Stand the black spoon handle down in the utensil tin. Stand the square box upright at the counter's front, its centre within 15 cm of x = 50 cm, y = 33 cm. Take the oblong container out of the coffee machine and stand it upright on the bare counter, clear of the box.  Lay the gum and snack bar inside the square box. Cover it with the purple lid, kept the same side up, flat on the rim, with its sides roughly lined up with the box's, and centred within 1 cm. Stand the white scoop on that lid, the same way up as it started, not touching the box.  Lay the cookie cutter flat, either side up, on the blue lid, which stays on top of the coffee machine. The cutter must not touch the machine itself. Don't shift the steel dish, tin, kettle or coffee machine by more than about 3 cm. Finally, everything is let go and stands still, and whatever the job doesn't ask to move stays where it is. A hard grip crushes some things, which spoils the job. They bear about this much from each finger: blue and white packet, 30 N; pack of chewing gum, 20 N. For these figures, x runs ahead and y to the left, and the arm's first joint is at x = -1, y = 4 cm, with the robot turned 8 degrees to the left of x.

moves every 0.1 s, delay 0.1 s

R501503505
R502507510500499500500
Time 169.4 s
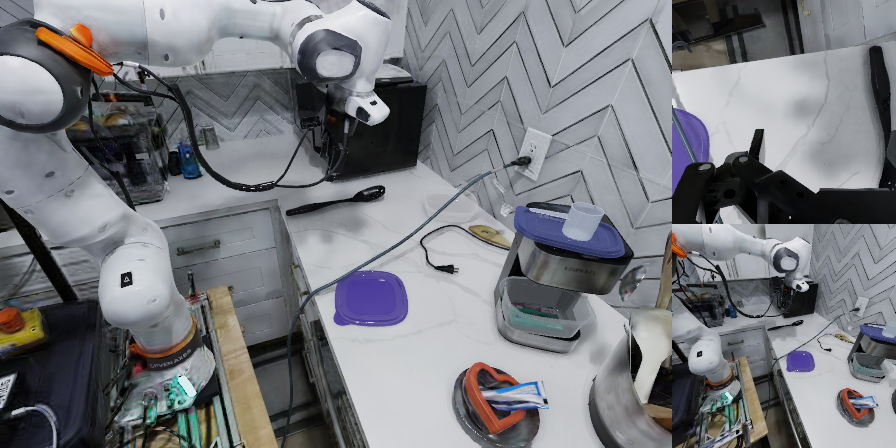C535 R491590430472595516485479597088e405519361

R505514521499498501500
R508520531499497501500
R511525540499496501500
R513526544499496501500
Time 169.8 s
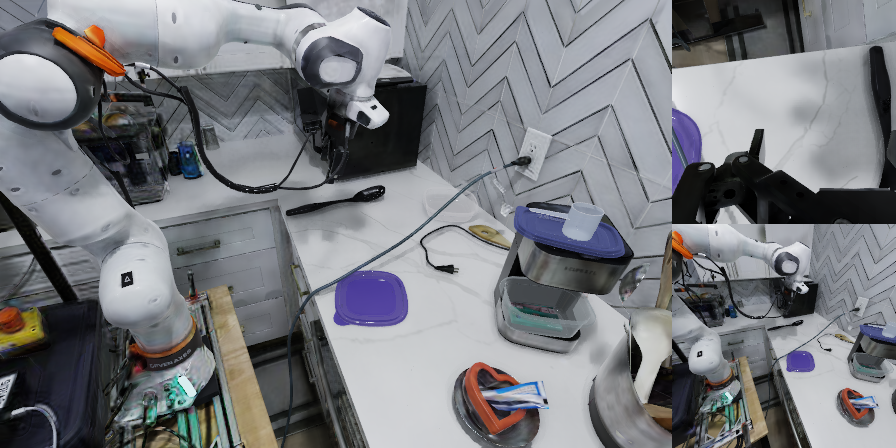C535 R491594434471595515483480596088e408519363

R514525546499497501500
R515523546499497501500
R516522546498498501500
R516522546498498501500
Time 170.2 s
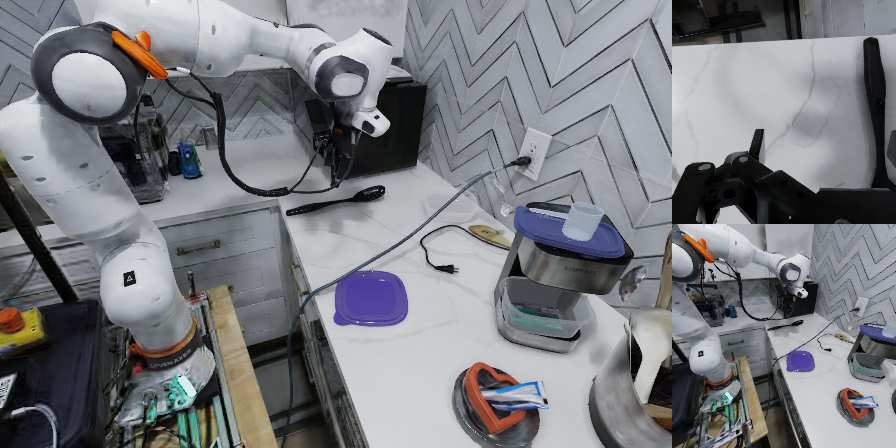C535 R493603446469594512478481596088e416520369

R516521544498498501500
R516520541
R515515532498499500500
R513510524
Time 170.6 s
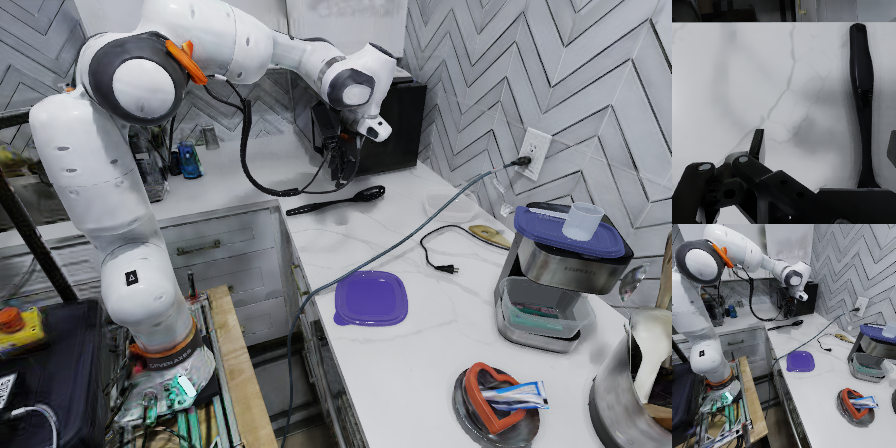C535 R495610457467594510475481595088e425523376

R513510524498499499500
R514512527497498499500
R514517534497498499500
R516522540497497499500
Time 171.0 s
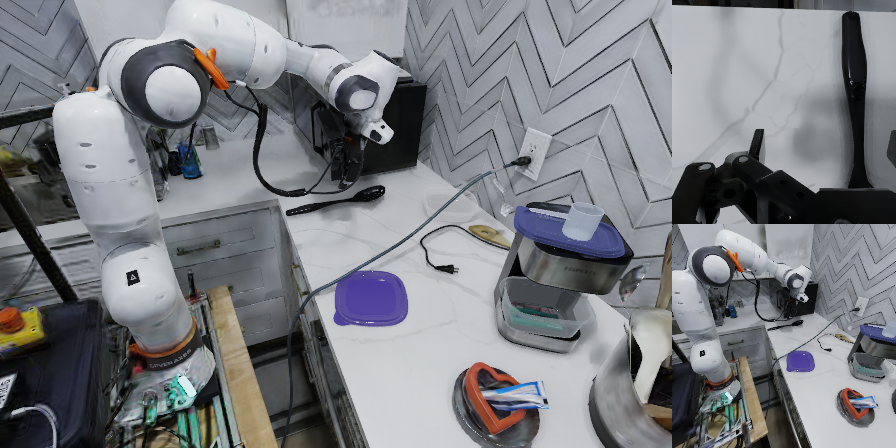C535 R497614464466594509473481594088e431526380

R517525544497497499500
R518526545497497499500
R518526545497497499500
R518523542497498499500
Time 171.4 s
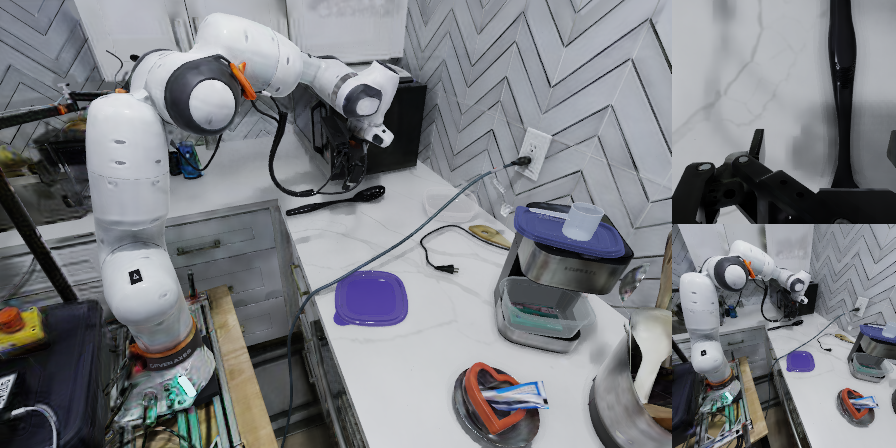C535 R499622475465594506469483594088e439531388

R517517534497499499500
R515513529497499499500
R513510525
R511507521
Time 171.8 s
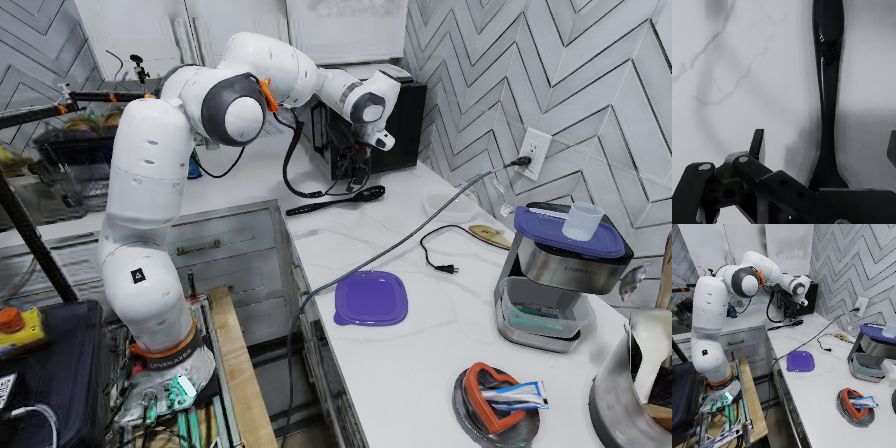C535 R502629484465594504467483593088e445538395

R509505517497499500500
R508503514
R507501510
R506501509
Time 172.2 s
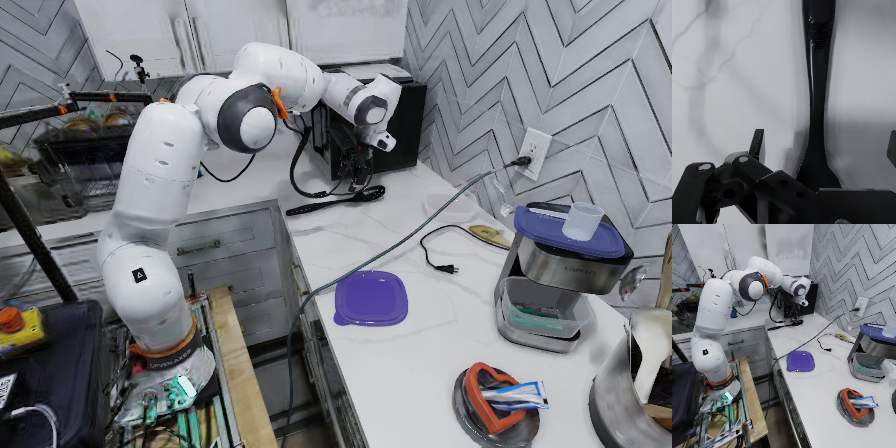C535 R504631489465594503466484592088e449542399

R505501509
R505501509
R505502509497499499500
R504500507
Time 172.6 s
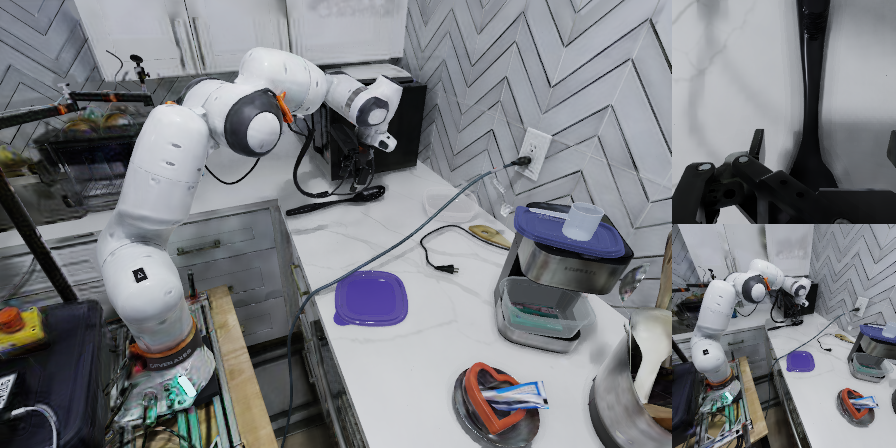C535 R504633491465593503465484592088e450545401

R503499505
R503498503
R503496501
R503496500
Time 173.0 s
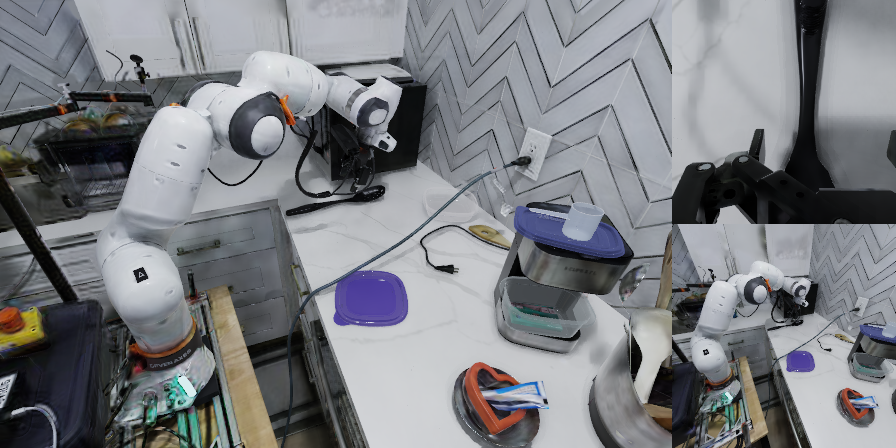C535 R505634493465594502464484592088e451547402

R503496500
R502497500
hold
hold
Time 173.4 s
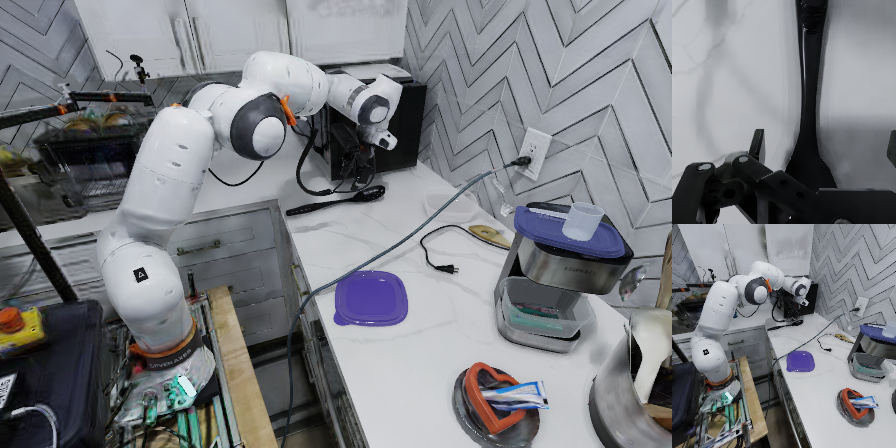C535 R505633493465594501464486592088e451547402

hold
hold
hold
hold
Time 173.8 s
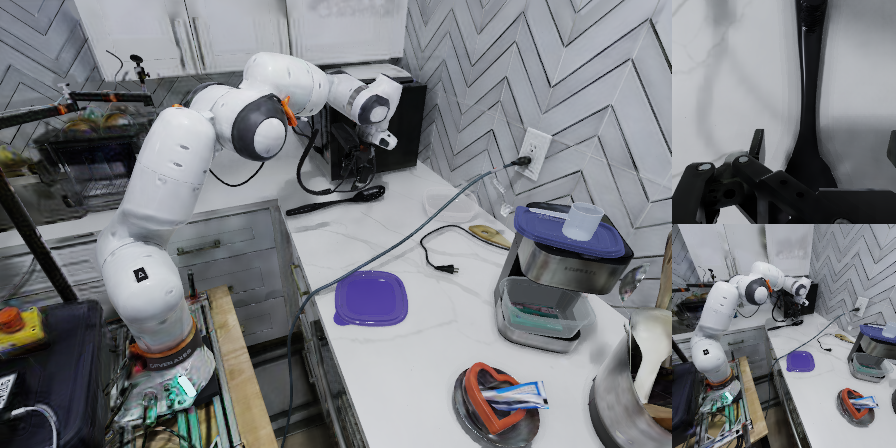C535 R505633493465594500465487593088e451548403

R498505500500500500460
R497510500500500500460
R493523500500500500460
R491534500501500500462
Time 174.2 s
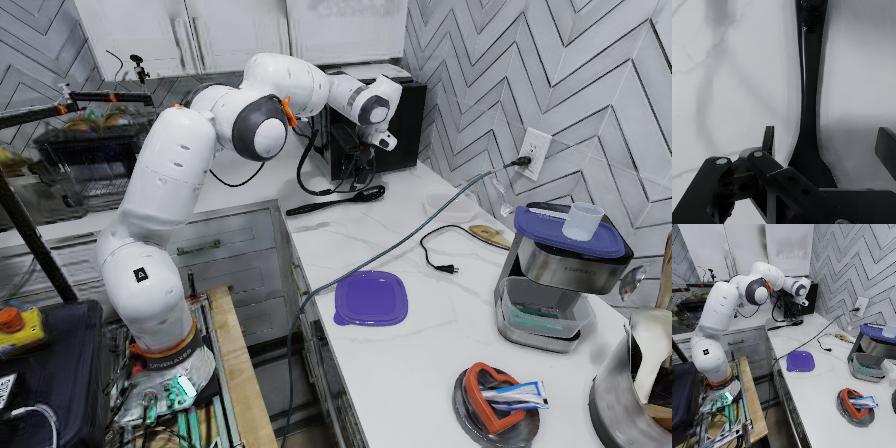C535 R505634493465594500465487593070e452548403

R490540500501501500471
R489541499501501499481
R491533499501500499491
R492524499
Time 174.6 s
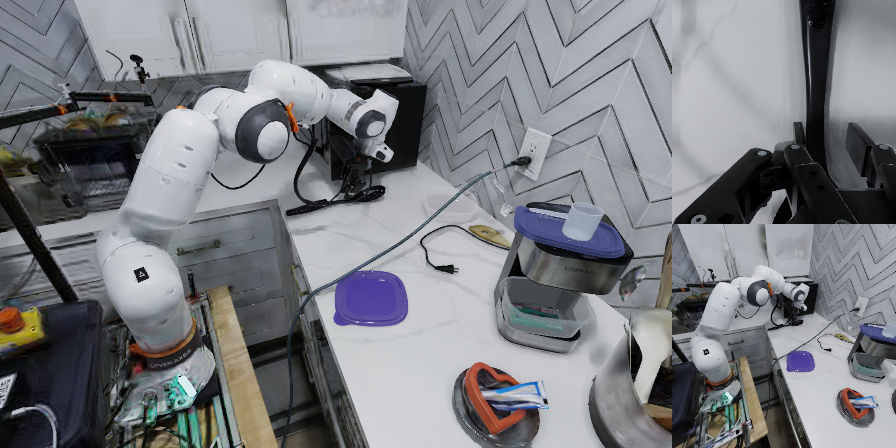C535 R503644493464593499465487593036e452549404

R494517498
R496514498
R497510498
R498507498
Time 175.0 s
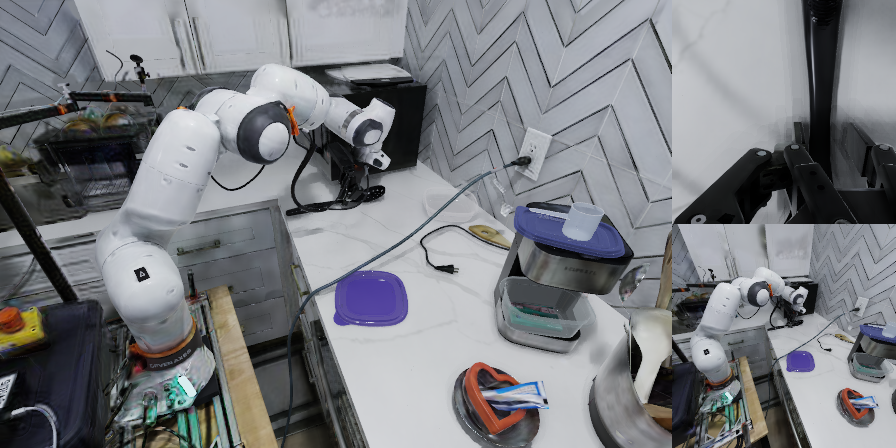C535 R501649493464593499465488593036e452550405

R499505498
R499505498
R498505498
R498505497
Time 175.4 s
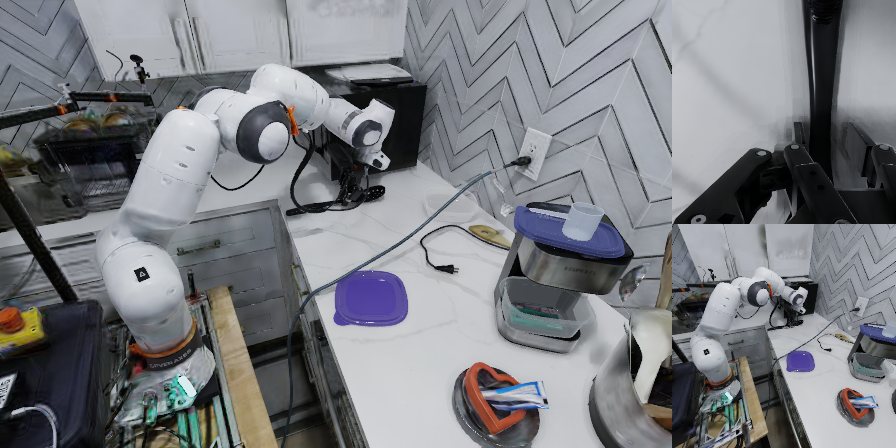C535 R501650493465594499465487593036e452550405

R498505497
R498505497
R498505497501499501464
R498505497501499501464
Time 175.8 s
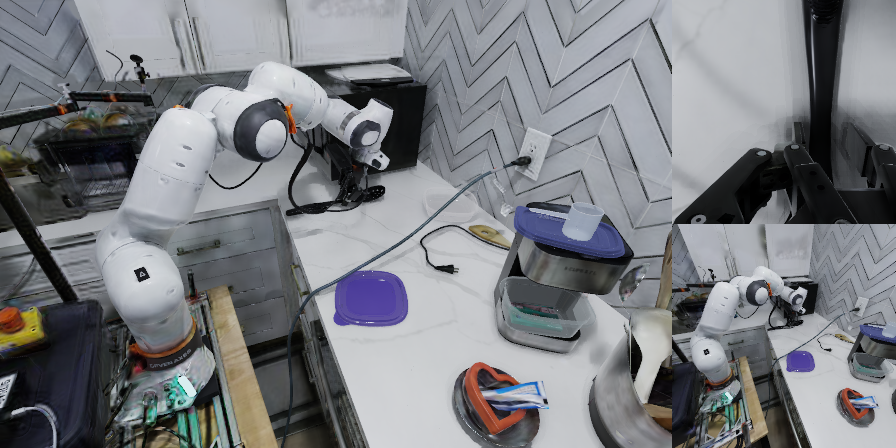C535 R501650493466594500465487593034e451548404

R498505498501499501467
R498505499500500502477
R497502500500500502486
R497502500500500502486
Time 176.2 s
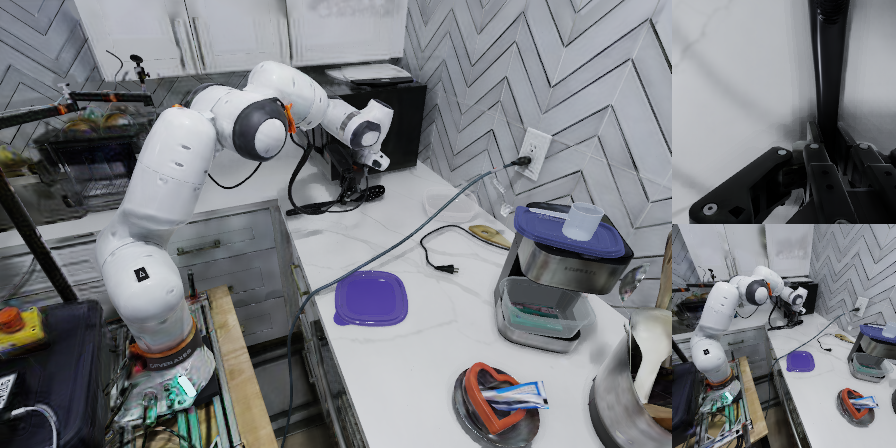C535 R501650493466594501465487593014e451548403

R497502500500500502486
R497502500
R497502500
R497502500
R497502500
R497498500
R497495500
R497484500
R497473500
R497462500
R498451500
R499451501
R499456501
R499467501
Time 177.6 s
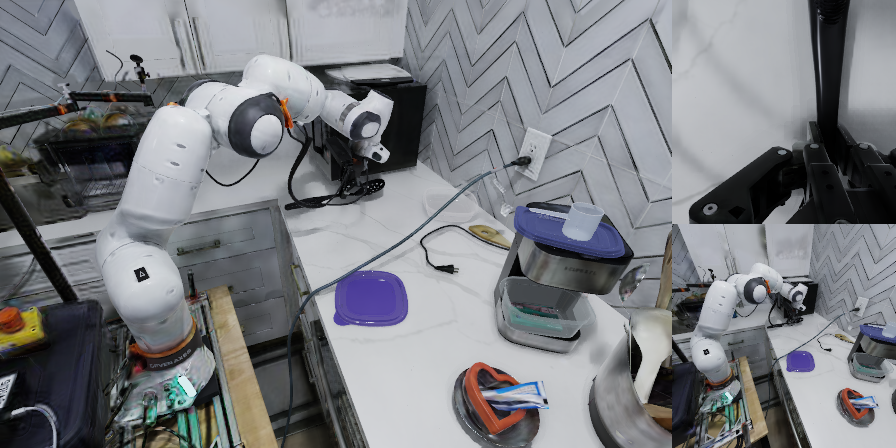C535 R501642492467594500464487592014e450546402

R499476501
R499482501
R499483502
R500483502
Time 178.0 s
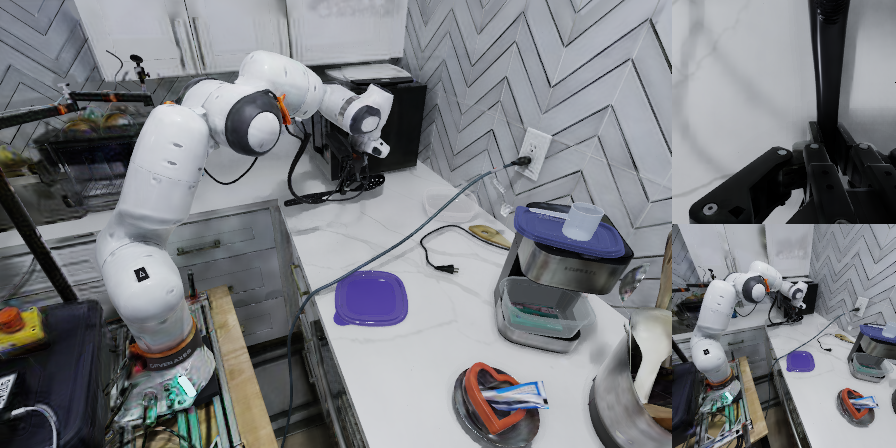C535 R501639492467594500463487592014e449545402

R500485502
R501489502
R500495501
hold
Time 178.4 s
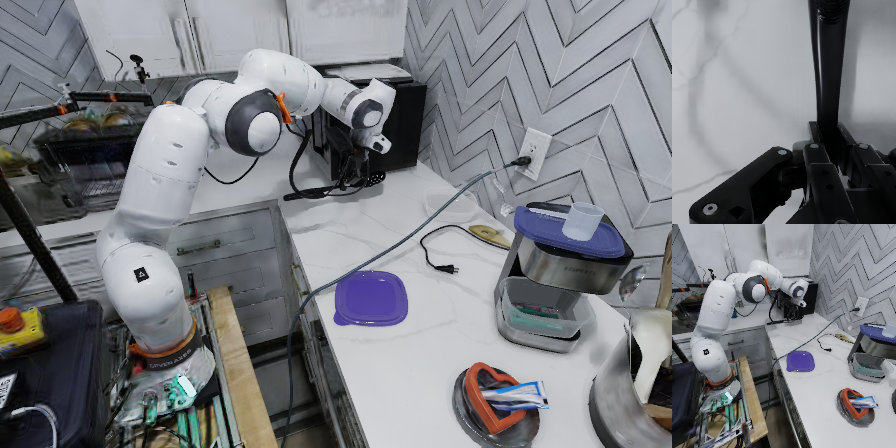C535 R501635492465594501465486593014e449545402

R499502501
R499503501
R500503501
R500503500
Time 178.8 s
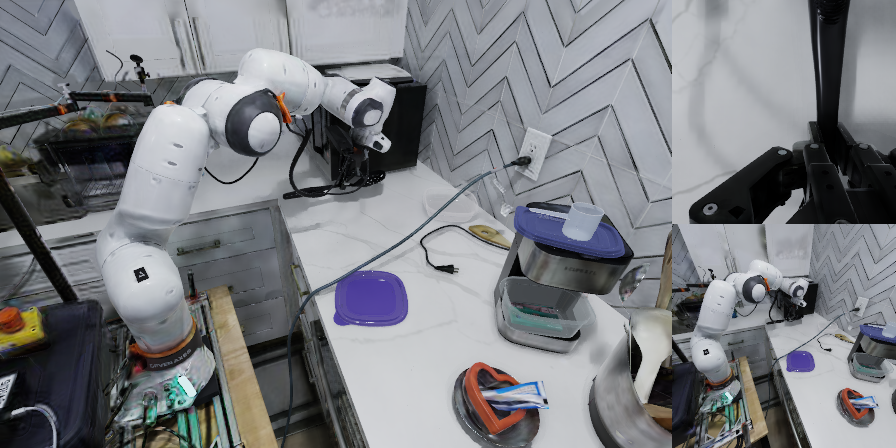C535 R501635493465594501465486593014e449545402

R501502500
hold
hold
hold
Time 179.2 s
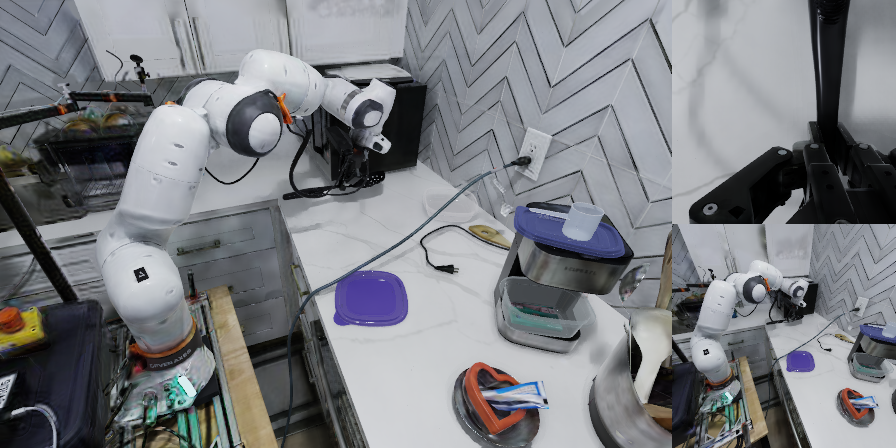C535 R501635493464593500465486593014e450545402

hold
R503498496501500498490
R506496491501501497490
R511491479502502495490
R514486468502503493490
R515483457502503491490
R515481450502503490490
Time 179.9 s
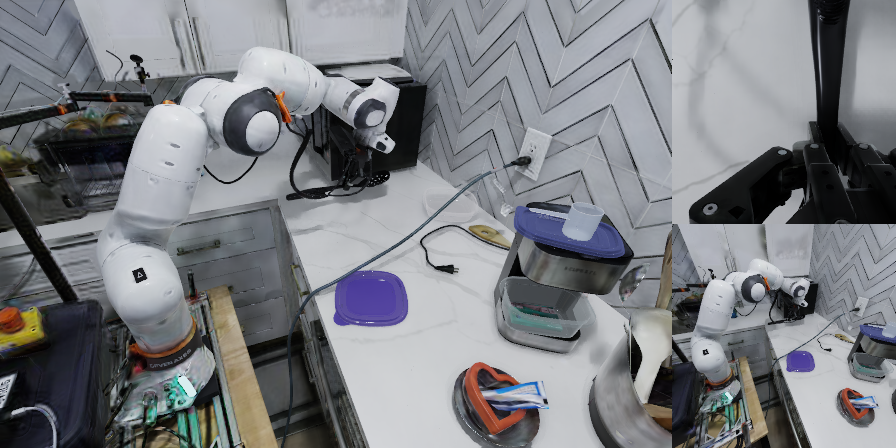C535 R505634490467594503468486594014e449543399

R513481446502502489490
R512481445502502489490
R511483444501502489490
R511483445501502489490
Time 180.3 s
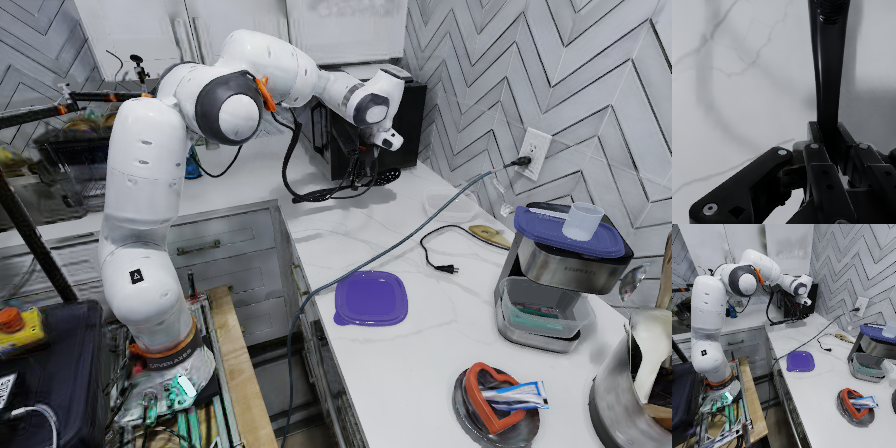C535 R511628478475597507473486595014e444535391

R512484445501501488490
R512485445501501488490
R512485445501501488490
R512485445501501488490
